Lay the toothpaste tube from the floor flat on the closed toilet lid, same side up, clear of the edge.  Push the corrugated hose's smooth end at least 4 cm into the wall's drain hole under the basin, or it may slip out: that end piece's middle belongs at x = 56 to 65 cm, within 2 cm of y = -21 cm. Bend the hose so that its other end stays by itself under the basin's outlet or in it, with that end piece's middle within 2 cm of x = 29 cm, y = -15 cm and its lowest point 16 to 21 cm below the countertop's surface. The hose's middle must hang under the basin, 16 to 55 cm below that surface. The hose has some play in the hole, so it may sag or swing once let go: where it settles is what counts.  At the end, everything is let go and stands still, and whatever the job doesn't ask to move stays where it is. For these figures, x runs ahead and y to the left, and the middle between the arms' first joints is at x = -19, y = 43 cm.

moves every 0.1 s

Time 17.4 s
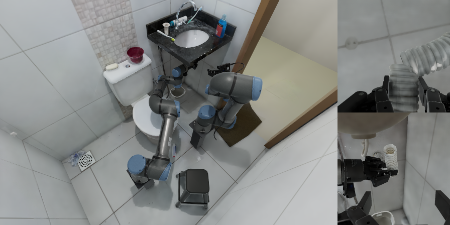C556 R584720518461529588591500541087 L559744570562522575428478566041

L493494502490494479490
L488497499493493480490
L485500497496491480490
L481504494502490483490
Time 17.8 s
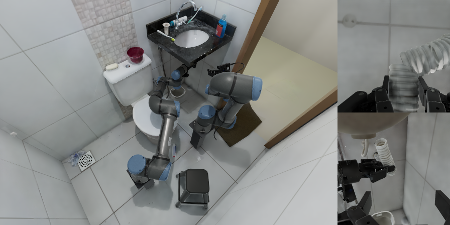C556 R584720518461529588591500541087 L555740570559510580419505559041

L480504492507490485490
L484507492508492491490
L489509494507494494490
L494507497503497498490
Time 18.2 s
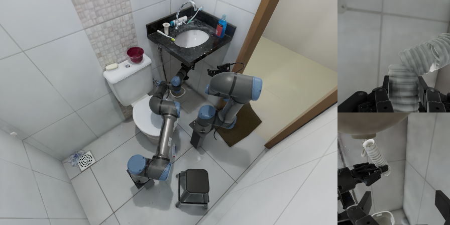C556 R584720518461529588591500541087 L550741567552496585415509552040

L497507499
L499504500
L500502501
L500502501
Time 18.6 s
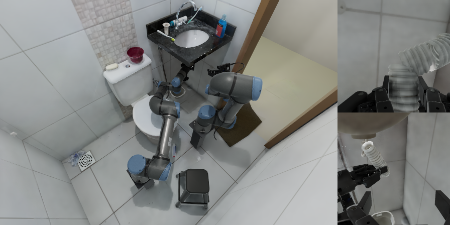C556 R584720518461529588591500541087 L549741567551495586415510552040

L500502501
L500503500
L500503500
L500503500
L500502500
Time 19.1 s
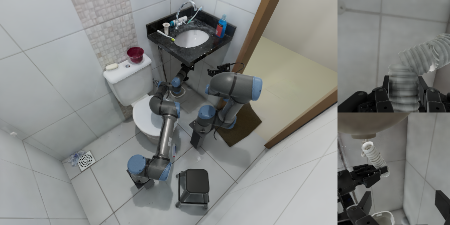C556 R584720518461529588591500541087 L549742567551495586415510552040

hold
hold
hold
L500498501500501497490
L500495502500502495490
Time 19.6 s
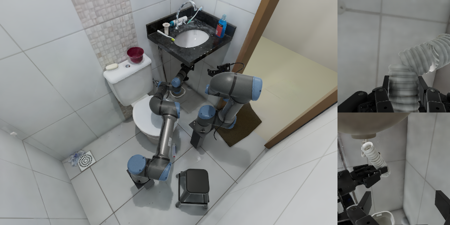C556 R584720518461529588591500541087 L549742567552495585415511552040

L499490502498503493490
L497487501497503494490
L497486500496503498490
L496483500496502503490
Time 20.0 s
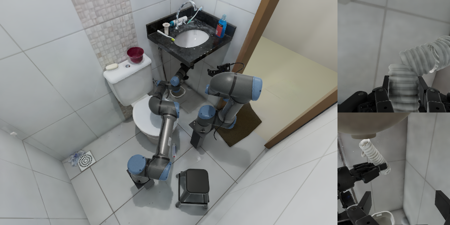C556 R584720518461529588591500541087 L549739568554495584418518554040

L496485499496501507490
L495485498497500508490
L495487497498499508490
L495488497499499508490
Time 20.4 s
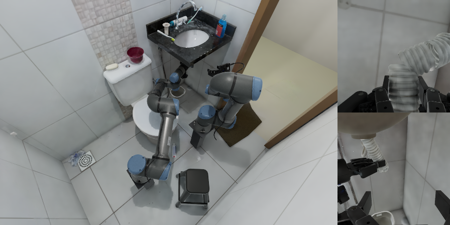C556 R584720518461529588591500541087 L548736567554505584417513554040

L494488498499498509490
L495488498499498509490
L494488498499498509490
L495488498500498508490
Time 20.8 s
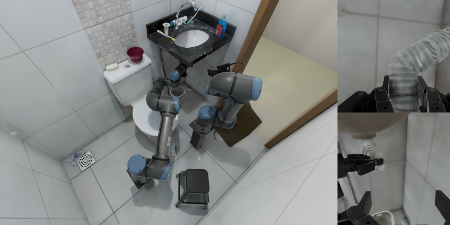C556 R584720518461529588591500541087 L546734566552512585414505552040

L495488498500498509490
L495487498501497509490
L495486498502496507490
L495486498504495506490
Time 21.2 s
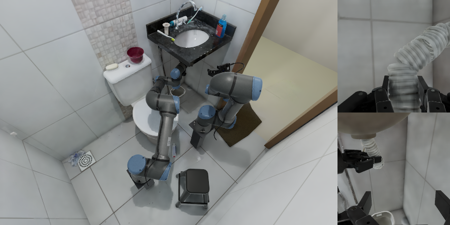C556 R584720518461529588591500541087 L544731566547517587412496548041

L496486499505494502490
L497486499506493500490
L499488500506494497490
L500492500506495497490
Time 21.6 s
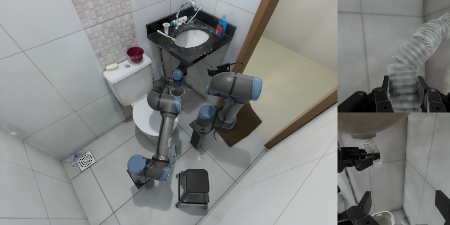C556 R584720518461529588591500541087 L543728566540512591409494541041

L501494500504498498490
L501495500
L501497500
L501497500
L501497500
L501497500
L501497500
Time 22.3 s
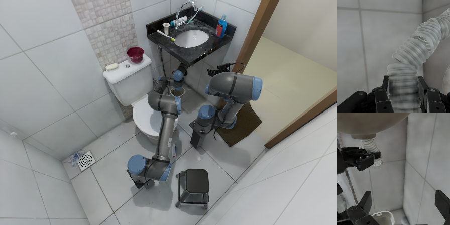C556 R584720518461529588591500541087 L543728566539509592408494539041

L500497499
L500497499
L500498499
L500498500
L500498500
L500498500
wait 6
L500499500500500500523
L500500500500500500523
L497500495500500500523
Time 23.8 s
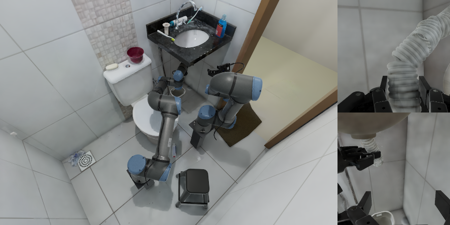C556 R584720518461529588591500541087 L543726565539508592408493539051

L495502490500500500518
L490506479499500500506
L486506473
L478505459
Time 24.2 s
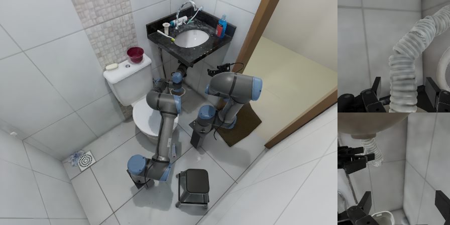C556 R584720518461529588591500541087 L540726557539508592408493539064

L473505450
L466505442498499501500
L464506440497498501500
L458508442494494502500
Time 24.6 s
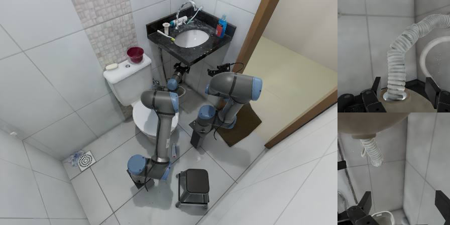C556 R584720518461529588591500541087 L529726537537510592408493538064

L454510444491491503500
L450512448488488505500
L448514448487486506500
L447515449486485506500
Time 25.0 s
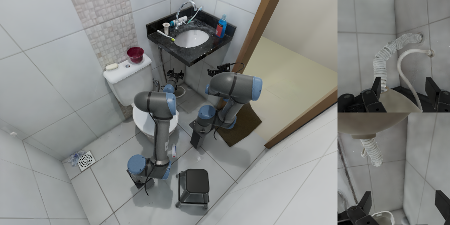C556 R584720518461529588591500541087 L511728518523524595404492525064

L447515449485485506500
L452514454486487505500
L457513459488488505500
L469512471492491503500
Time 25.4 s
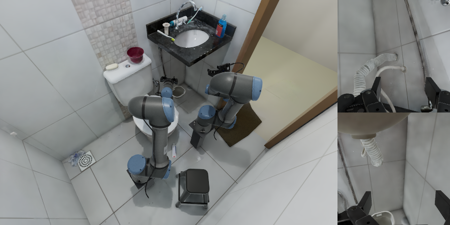C556 R584720518461529588591500541087 L495731502506538592401488511064

L477510479494493502500
L489509490496497501500
L494508495497498501500
L499507499
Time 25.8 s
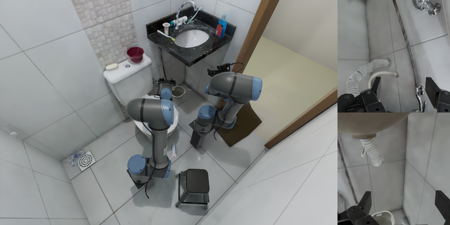C556 R584720518461529588591500541087 L491731498501541591401487507064

L499506499
L500506499
L500506499
L500505499
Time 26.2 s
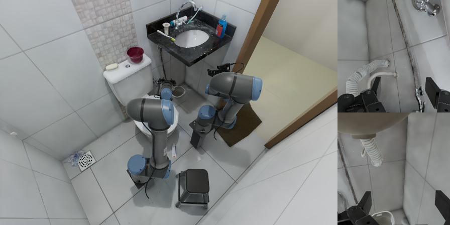C556 R584720518461529588591500541087 L491732498501542591401487507064

L500504500
L500503500
hold
hold
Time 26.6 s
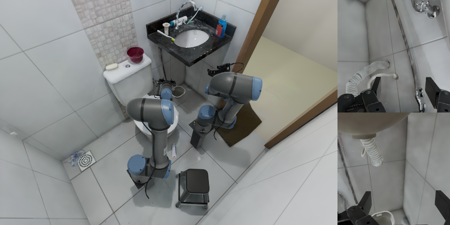C556 R584720518461529588591500541087 L491733498501543591401487507064

hold
R500500500500500500480 L495500493497500499500
R500500500500500500480 L490500487495499498500
R496505498499497499481 L477498473490497496500
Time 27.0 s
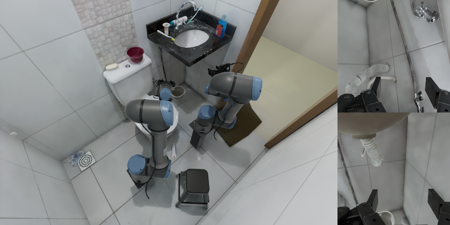C556 R584720518461529587591500541069 L489733495501547588401489507064

R491509497499494497500 L468498464487496496500
R479520493496487495500 L456497453484494496500
R469527491494482494500 L451498449484493496500
R453535487491476495500 L446499447485492497500
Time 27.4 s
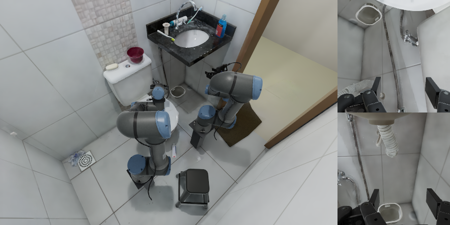C556 R576727516449536578583497556068 L474733478497563578400495501064

R443537485490475496500 L446500447486492497500
R436538481488475498500 L446502447487492499500
R435537479487476498500 L447502446487492499500
R436534474487477498500 L447504446488492500500
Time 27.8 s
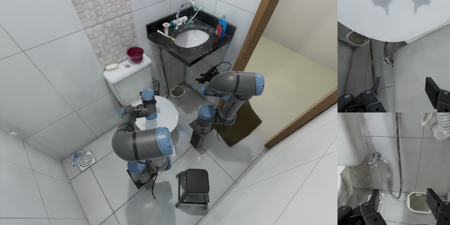C556 R553741509430548553562505578068 L455734459491575565400496491064

R437533471487477497500 L448504445488492499500
R439531466487478496500 L449505444489492499500
R441531463486478494500 L450505444489492500500
R444530457487479493500 L451506443490493500500
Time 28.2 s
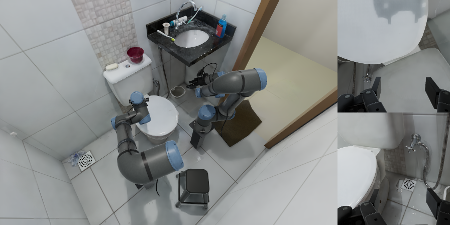C556 R531752497422558523539517591068 L437737439486584553402495482064

R446529454487479492500 L452506443489493500500
R450527449488479491500 L452506441490493500500
R453525446488478489500 L454505441490492500500
R457523441490477488500 L454505440490493500500
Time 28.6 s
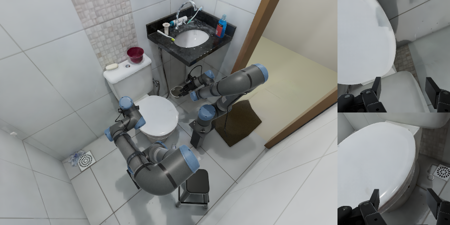C556 R514762478428569492516528595068 L420739417482590540404492474064

R460522439491477487500 L455504440490493499500
R464517436493477487500 L455503440491494499500
R467515433494476487500 L454501440492494499500
R469508431496475488500 L453498441492495499500
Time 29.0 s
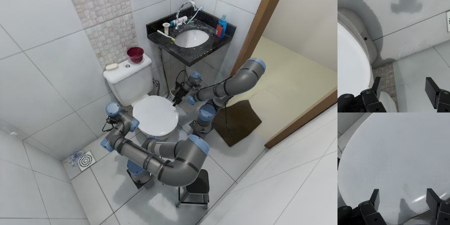C556 R502768458443576469496535594068 L406740398481594529406491469064

R471505431498476488500 L453496442493495499500
R474499430499476489500 L452492443494496499500
R476496429500477490500 L451491443495496499500
R479492429500478491500 L450489444495497499500
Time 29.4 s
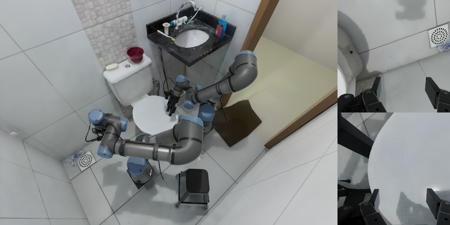C556 R491768429469583453471539587068 L386738375481596519407489464064

R482491428501479492500 L450490445496497499500
R487492427502480492500 L450490445497498499500
R490493426504481492500 L450490444
R497501426507483490500 L452492443498499500500
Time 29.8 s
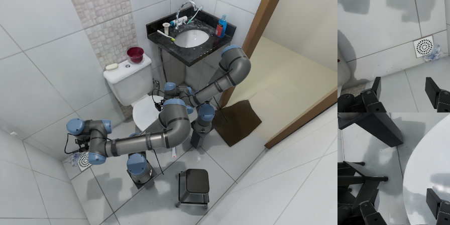C556 R487766403490586451455540579068 L369735355482597515408489462064

R501508427510485489500 L453494442
R511524433516487489500 L454497441
R517533439520488491500 L454498439
R524544453526490495500 L456502439499499500500
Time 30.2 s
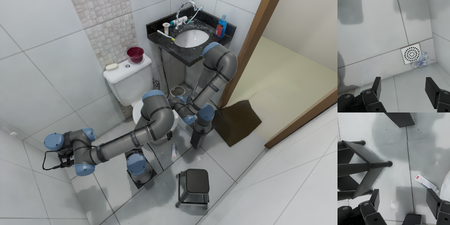C556 R490772382507594465447533578068 L354734337482597514408489462064

R525547463528491498500 L457504438
R523544478527493503500 L463507443
R520538487523493505500 L468507447
R513525495516495506500 L478507462
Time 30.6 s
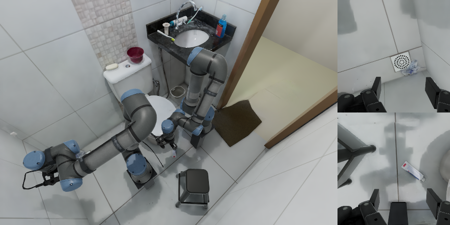C556 R499789371507600501438504579068 L340736314482598513409489461064

R509518498512496505500 L484505472500500501500
R503508500506499502500 L493502487
R502504500 L496500493
hold
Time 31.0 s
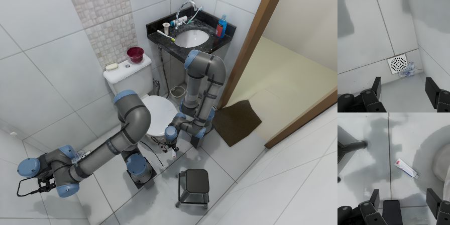C556 R500792371504600509437496577068 L337738309482597513409488461064

hold
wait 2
R502508501501498500500
R503516501503495499500
R506534503506490498500
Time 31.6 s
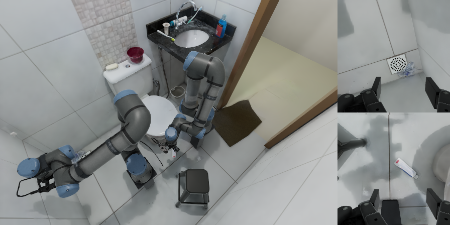C556 R501794371504599510435495576068 L337737309482597513409488461064

R507546504508486497500
R509561510510481495500
R509567514511479494500
R508571521511478494500
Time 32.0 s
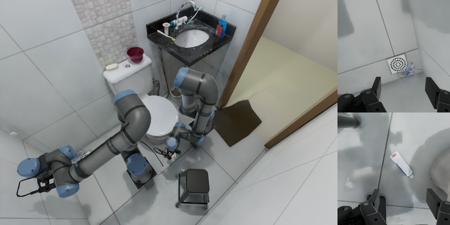C556 R504817375506597524418491557068 L337737309482597513409488461064

R507571523511478494500
R505570528510477493500
R504569529510477493500
R502567532509478493500
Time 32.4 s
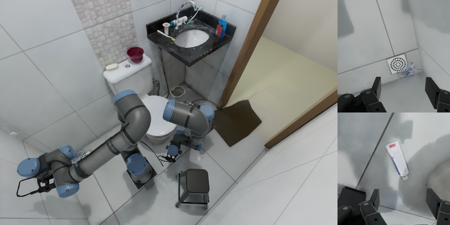C556 R506842384505593537405493531068 L337737309481597513409488461064

R502567532510478493500
R501561530509479493500
R501555527508481494500
R499539519505486496500
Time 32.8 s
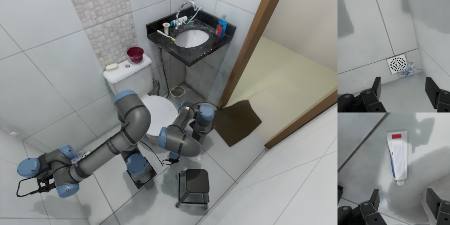C556 R506863395502588548400499506068 L337737309481597513409488461064

R499529513504490498500
R499513505502495499500
R500506502
hold
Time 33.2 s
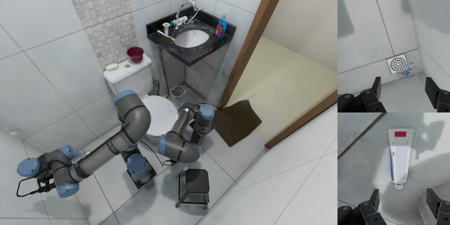C556 R506868397500586551400500499068 L337737309481597513409488461064

hold
hold
R499507503
R500514508
R500529517
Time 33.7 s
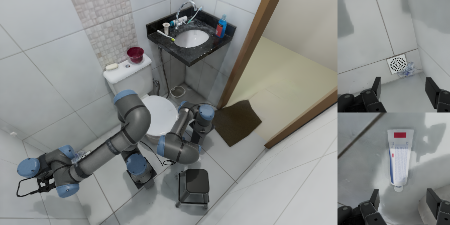C556 R506871399500587550400500499068 L337737309481597513409488461064

R501538523500501500500
R500539523
R501533521
R500524515
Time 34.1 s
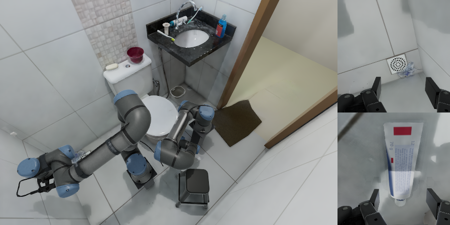C556 R506884406500587550400500500068 L337737309481597513409488461064

R501521514
R500511508
R500505505
R500500501
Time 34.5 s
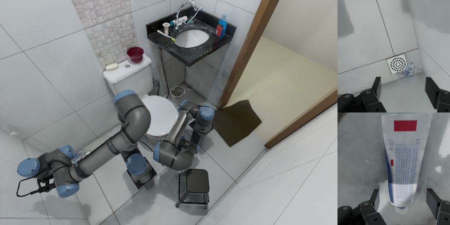C556 R506888408500587550400500500068 L337737309481597513409488461064

hold
hold
R500500500500500500460
R500500500500500500460
R500500500500500500460
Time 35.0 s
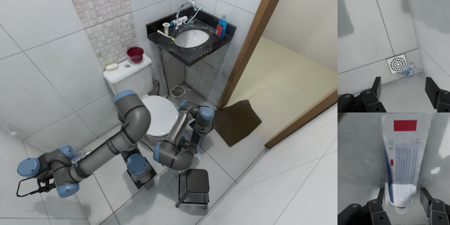C556 R506888408500587550400500500044 L337737309481597513409488461064

R500500500500500500460
R500500500500500500464
R500500500500500500468
R500500500500500500468
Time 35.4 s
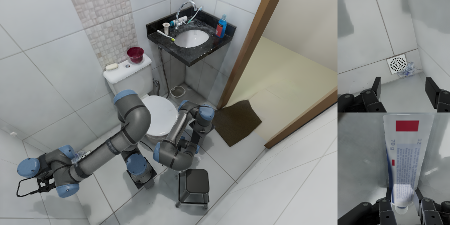C556 R506888408500587550400500500032 L337737309481597513409488461064

R500500500500500500468
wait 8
R499493496
R499487492
R497472481501500501490
R497462474
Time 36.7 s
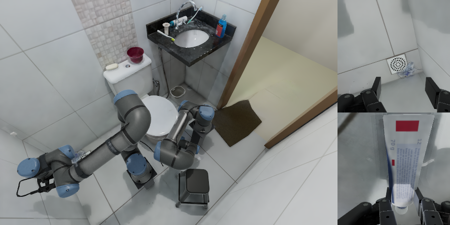C556 R506882404500586551400500500032 L337737309481597513409488461064

R497448465502500502490
R498442463502500502490
R501436463503501503490
R504434466503501502490
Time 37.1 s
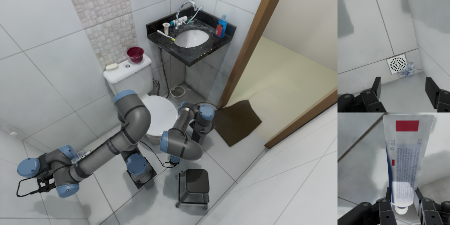C556 R505861392498584554400497501032 L337737309481597513409488461064

R508432472503502502490
R509431475502502502490
R511430483502504502490
R512429486502505502490
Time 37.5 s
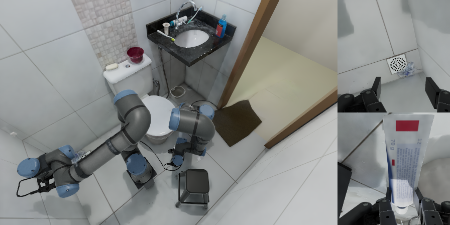C556 R509836384498582556400494504032 L337737309481597513409488461064

R513428494502506501490
R513427497501506501490
R512427505501508500490
R511428509500509499490
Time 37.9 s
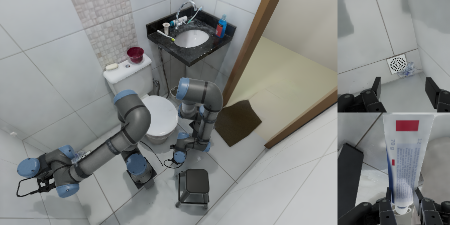C556 R513810384502581558401494512032 L337737309481597513409488461064

R506430517500512498490
R502430520498513497490
R492434527497514497490
R486436530495514496490
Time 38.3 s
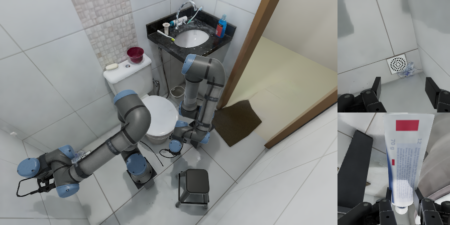C556 R513785392514582555404498528032 L337737309481597513409488461064

R472447537494513496490
R464455540492512497490
R455470547493509499490
R453478550494507500490
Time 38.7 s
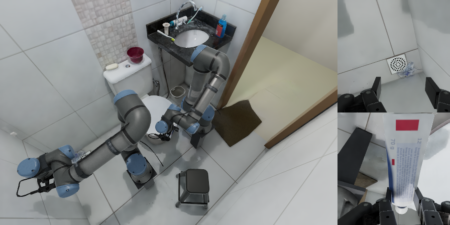C556 R500770407524586546409504541032 L337737309481597513409488461064

R454490555497504501490
R455496557498503502490
R461507559500501503490
R464513560501500502490
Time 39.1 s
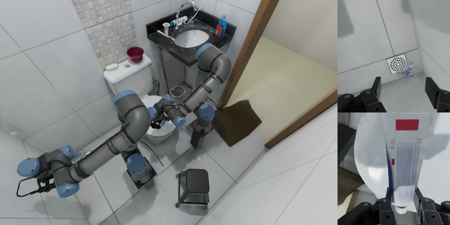C556 R484769427523587543410502544032 L337737309481597513409488461064

R476523551502499501490
R485528541502499501490
R494527522
R498523512
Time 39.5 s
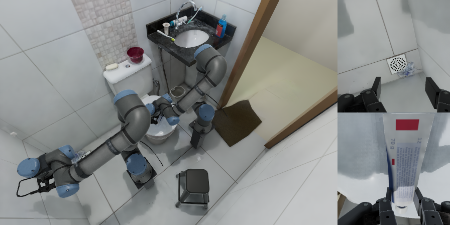C556 R479778440521587545410500543032 L337737309481597513409488461064

R501517503
R501514502
R501511501
R500511500
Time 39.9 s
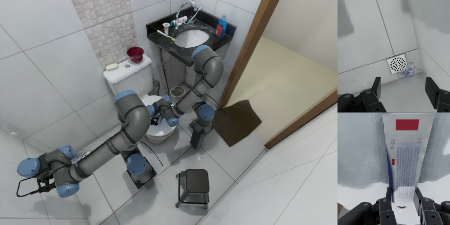C556 R479783440521587545410500543032 L337737309481597513409488461064

R501507500
R500504500
hold
hold
